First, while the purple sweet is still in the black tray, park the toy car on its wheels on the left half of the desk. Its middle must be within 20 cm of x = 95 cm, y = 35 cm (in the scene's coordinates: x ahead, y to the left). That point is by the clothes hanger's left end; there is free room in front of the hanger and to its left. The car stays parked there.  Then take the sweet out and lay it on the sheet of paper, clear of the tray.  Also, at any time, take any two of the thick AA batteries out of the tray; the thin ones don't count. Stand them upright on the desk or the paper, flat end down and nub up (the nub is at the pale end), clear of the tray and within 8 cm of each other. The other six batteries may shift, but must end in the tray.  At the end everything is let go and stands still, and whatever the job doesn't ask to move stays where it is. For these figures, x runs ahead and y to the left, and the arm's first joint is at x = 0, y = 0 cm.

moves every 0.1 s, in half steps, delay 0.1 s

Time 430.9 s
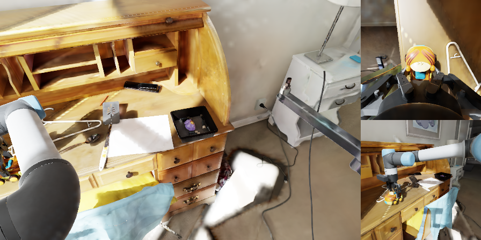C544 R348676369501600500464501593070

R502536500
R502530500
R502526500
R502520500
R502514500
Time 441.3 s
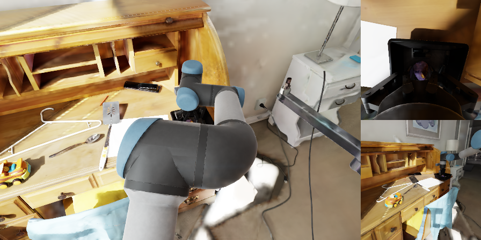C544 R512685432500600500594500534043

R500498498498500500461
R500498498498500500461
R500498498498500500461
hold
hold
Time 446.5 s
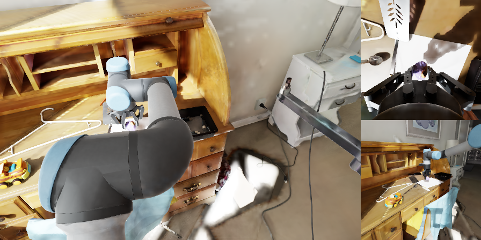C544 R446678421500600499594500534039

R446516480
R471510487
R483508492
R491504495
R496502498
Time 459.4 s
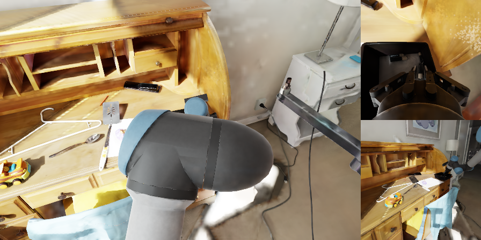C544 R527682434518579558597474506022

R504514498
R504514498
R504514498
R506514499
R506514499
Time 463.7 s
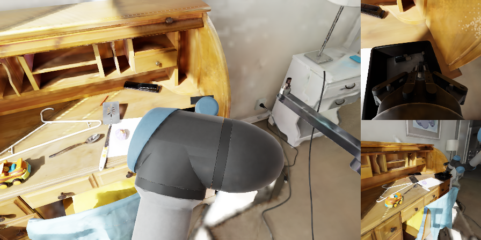C544 R525682434502582558600493506014

R427388502
R417386503
R431414502
R449440502
R468464500
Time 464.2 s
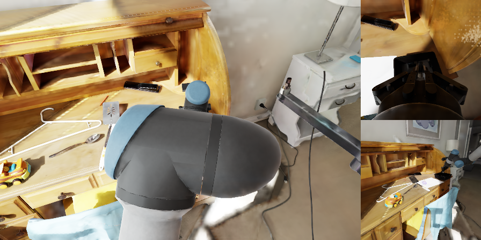C544 R516667435502582558600493506014

R482480500
R488490501
R492494499
R496498500
hold
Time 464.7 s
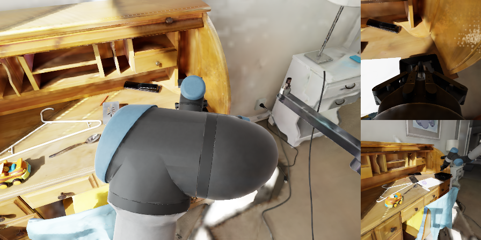C544 R513663435502582558600493506014

hold
R502504500
R502504500
R502504500
R502504500
R502504500
R502504500
R502504498
R502504498
R502504498
R502504498
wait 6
R498498502
R498500504500496496490
R495500507501492492490
R490500513501486488490
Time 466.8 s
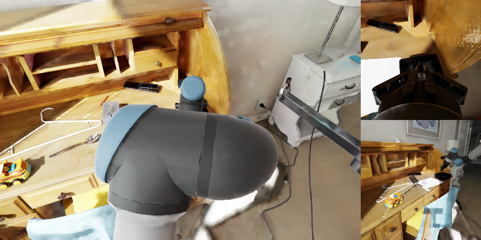C544 R513664435502582558600493507013

R486500519502480484490
R481502524503474478490
R476502530503468474490
R472504535504462468490
R467504539504458464490
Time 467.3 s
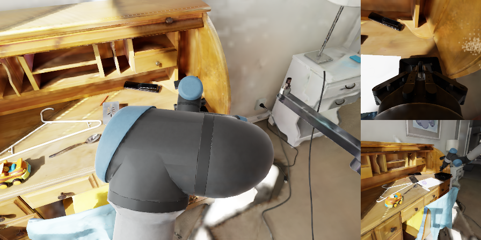C544 R511665437503581558597484517013

R465506542505452460490
R461506546505448456490
R456506547505444452490
R452508549506442448490
R448508550504438446490
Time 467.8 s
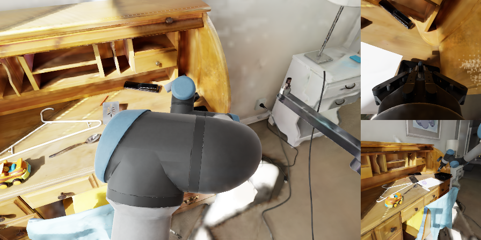C544 R507666443505579561585465539013

R446510552505436442490
R441512554505434440490
R440512553503432436490
R436512553504430434490
R434514553504430432490
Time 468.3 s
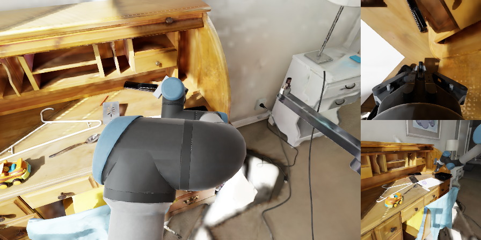C544 R499668451507576564553443562013

R430514550504428430490
R428514548504428430490
R426514548504428428490
R424514546504430428490
R423516543502430426490
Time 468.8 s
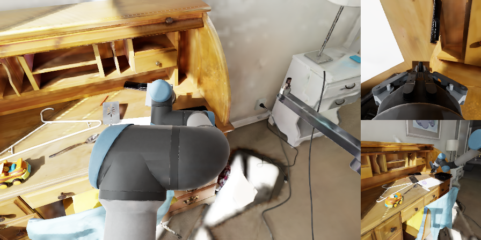C544 R490671458509572569505431572013

R423516539502432426490
R423516537502434426490
R422516533502436428490
R422516531502438428490
R424516528502440430490
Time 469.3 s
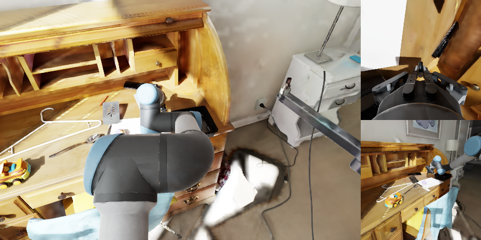C544 R479674464511568573455438564013

R425514526502442432490
R427514522504444434490
R429514520503448436490
R434512517503450440490
R436512515503454442490
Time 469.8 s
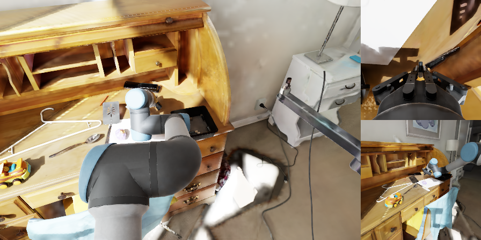C544 R469677467511563577420460545013

R440510511502458446490
R445510510502462450490
R449508508501466454490
R453508507501470460490
R459506505502474464490
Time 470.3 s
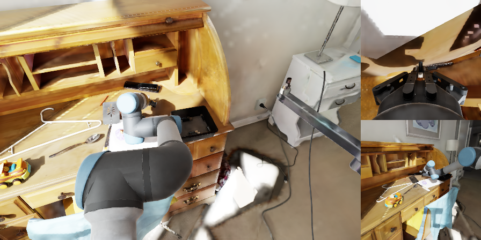C544 R461679469511560580405484525013

R463504504501480470490
R470502503503484476490
R477500503502488484490
R484498502501492490490
R488498501501496494490
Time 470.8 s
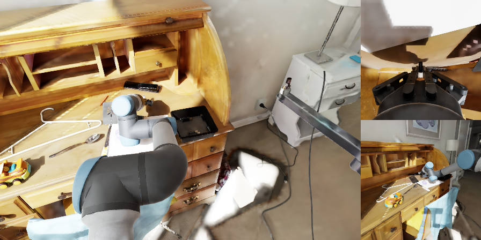C544 R457680469512558581401499515013

R490496501
R492496501
R494498501
R496498500
hold
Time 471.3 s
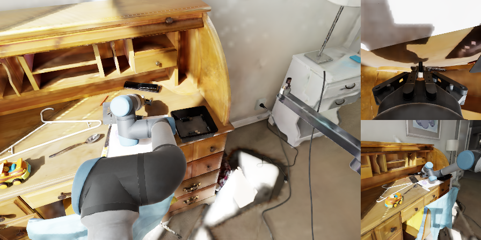C544 R456680470512557581401501514013

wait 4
R500502500
R500504500
R500504500
R500506500
R500508500
R500510500
R500510500
R500510500
R500510502
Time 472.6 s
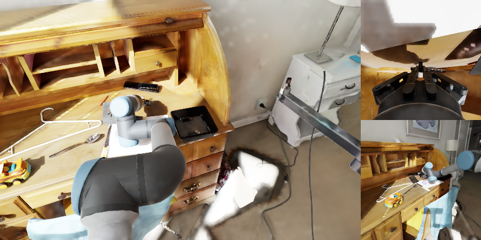C544 R455681469512557581401501514013

R500510502
R500508502
R500508502
R500508502
R500508502
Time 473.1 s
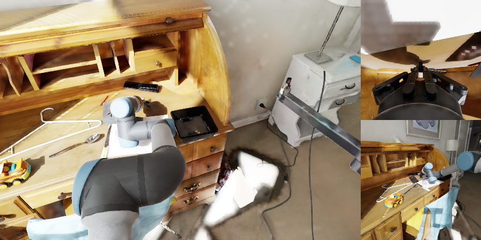C544 R455682469512557581401501514013

R500508502
R500508502
R500510502
R500512500
R500500500
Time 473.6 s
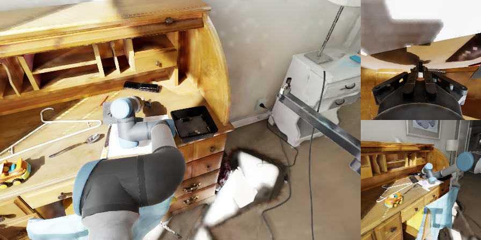C544 R455683470512557581401501514013

hold
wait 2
R500500500500500500516
R500500500500500500516
R500500500500500500516
R500500500500500500516
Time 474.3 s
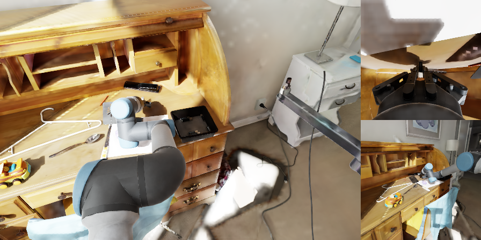C544 R455683470512557581401500514017

R500500500500500500507
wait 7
R498488486
R495476471
R494430461
R493386455
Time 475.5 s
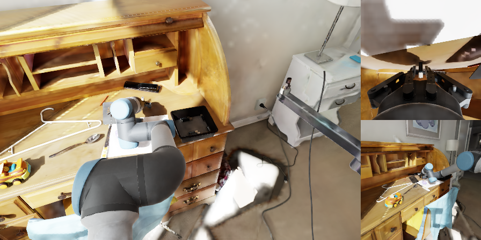C544 R455683468512557581401501514029

R493346455502500500493
R493320455502500500493
R494354467502500500493
R497394477
R497436488
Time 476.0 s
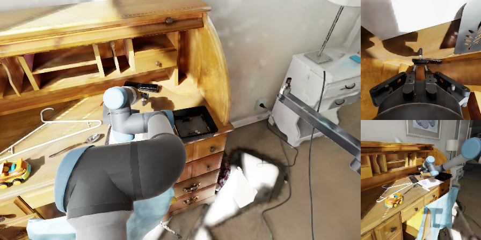C544 R454663462512557581401501514022

R499464494
R498478498
R498488498
R500494500
hold
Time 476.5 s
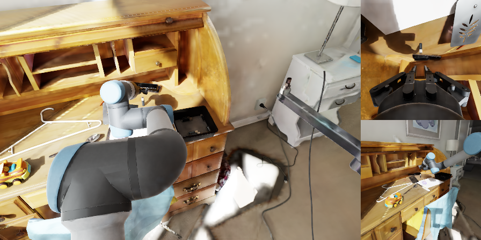C544 R454657461512557581401500514022

hold
R500504502
R500504502
R500504502
R500506500
R500506500
R500506500
R500506500
R500504500
hold
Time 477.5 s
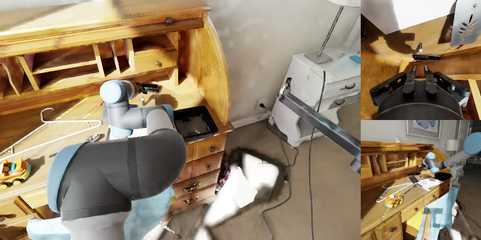C544 R454657461512557582401500514022

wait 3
R506502501498502502500
R526510503491506511500
R554520506481512522500
R588532506470520537500
R623540500458532550500
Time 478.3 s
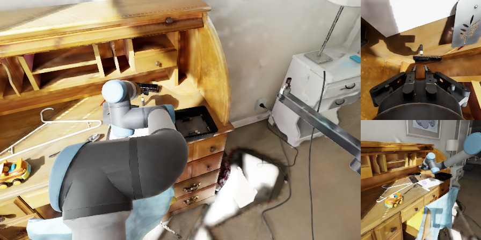C544 R456659461511560579401497516022

R650544489448542565500
R672544471441554574500
R685540453434566583500
R689530431430576587500
R685520413428584586500
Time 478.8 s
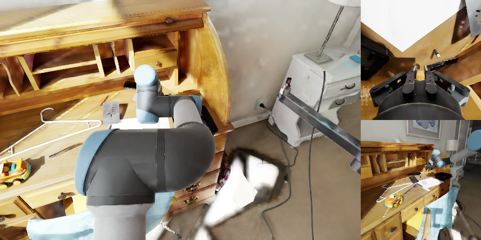C544 R478667459503581558413474541022

R672506401428586584500
R655492397431586579500
R632482400438580569500
R605476411447568556500
R576474432461552542500
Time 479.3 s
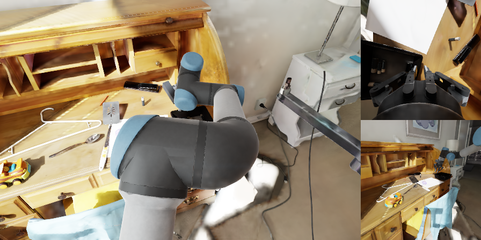C544 R502670445483595528453468582022

R549476455475534527500
R529480473486520517500
R518486486493512507500
R511488491498506504500
R507490495
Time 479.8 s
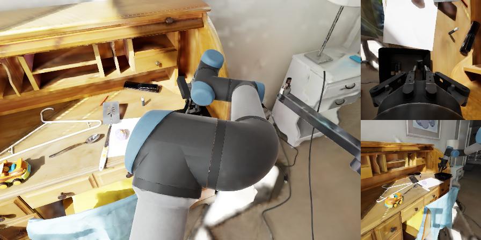C544 R509668439474595519473474593022

R504490496
R504490496
R502494498
R502496500
hold
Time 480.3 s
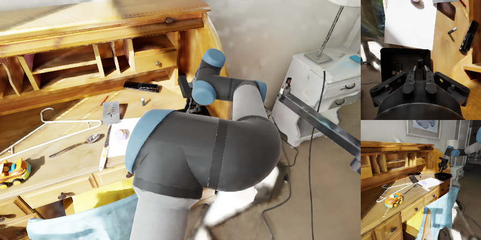C544 R510667438474595519474474593022

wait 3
R497534508
R494596517
R492628521
R492616517
R493586511
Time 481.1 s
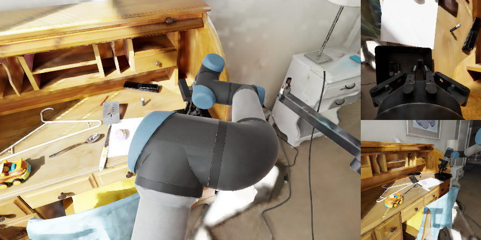C544 R510674440474595519474474593022

R493554505
R494532503
R494520501
R494512501
R496506500
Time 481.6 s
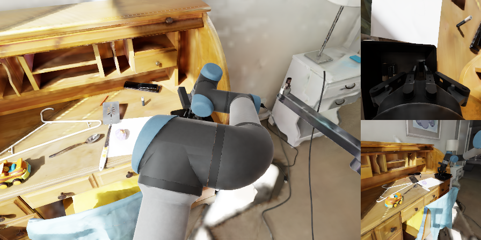C544 R509682441474595519474474593022

hold
hold
hold
R502496500
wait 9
R500500500
R500502500
R500504502
R500506502
R500508502
R500510502
R500514502
R500516502
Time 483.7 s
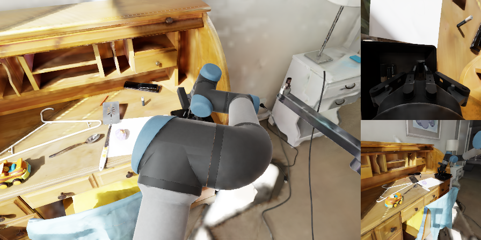C544 R509683441474595519474474593022

R498518500
R498520500
R498520500
R498522500
R498522500
R498522502
R498522502
